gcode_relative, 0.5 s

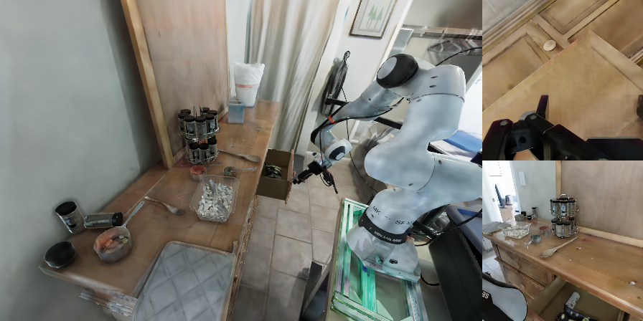R 332 -320 125, 53 39 -75, 12 84 52, 88. Camera 238 599 817, 37 -75 -55, -88 -47 6

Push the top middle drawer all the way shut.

G91 G1 X69.7 Y17.0 Z-5.4 A3.3 B-1.0 C1.4 S87.6
